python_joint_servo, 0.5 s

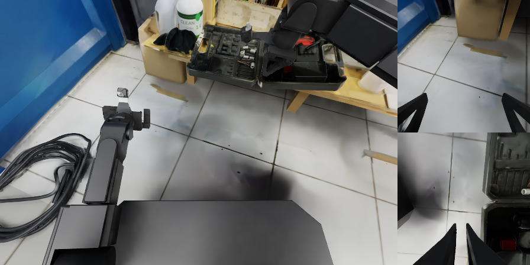R joints -66 32 66 -72 -70 41 88, 624 -169 126, 3 10 -99, 97 -23 0, 12. L joints 6 -8 0 86 -1 -1 -34, 607 268 -38, 84 9 -53, 1 -99 -15, 99. Torso joints 320. Base. Camera 220 26 478, 50 0 -87, 0 -100 0
right.servo_j([-1.156, 0.558, 1.156, -1.257, -1.230, 0.721, 1.538])
right.gripper.move(0.012)
left.servo_j([0.097, -0.136, 0.007, 1.505, -0.011, -0.012, -0.596])
left.gripper.move(0.099)
torso.move(0.320)
base.move(0.000, 0.000, 0.000)

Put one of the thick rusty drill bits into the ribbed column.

base.move(0.023, 0.009, 0.000)
